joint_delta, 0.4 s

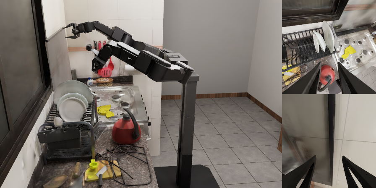R joints -110 18 67 -34 6 44 26, 867 -239 577, 97 -8 -24, 24 -3 97, 63. L joints 117 -55 -93 90 112 21 -68, 635 273 445, 53 -36 -77, -31 -92 22, 40. Torso joints 34. Base. Camera 524 1862 858, -9 -94 -34, -100 10 0

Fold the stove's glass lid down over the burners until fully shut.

R527500500468530417477501 L500500500500500500500499 B500500500
